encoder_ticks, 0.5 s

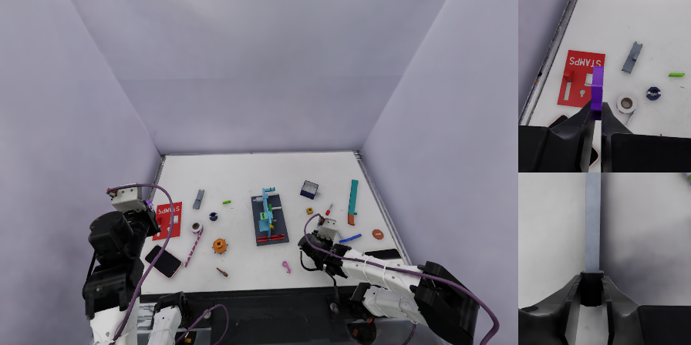R joints 46 73 26 -22 40 59, 213 -203 32, 66 -23 -71, -34 -94 -2, 20. L joints 12 41 62 -43 1 0, 237 356 325, 91 19 -37, 21 -98 0, 8. Camera -55 41 878, 62 -2 -79, -4 -100 0
2574,2873,2347,1794,2498,2715,20,2182,2514,2750,1564,2056,2043,8

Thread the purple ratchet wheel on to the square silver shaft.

2562,2885,2344,1805,2483,2706,7,2182,2514,2750,1564,2056,2043,0
